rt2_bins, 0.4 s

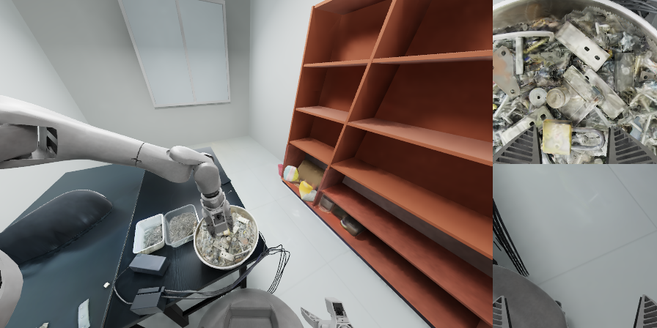R 203 -283 -177, 50 -2 -87, 0 -100 2, 119. L 383 126 110, 2 -6 -100, -39 92 -6, 64. Base. Camera 48 23 675, 84 1 -54, 1 -100 0

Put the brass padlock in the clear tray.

0 128 128 128 128 128 128 2 129 128 129 129 127 128 121 128 128 128
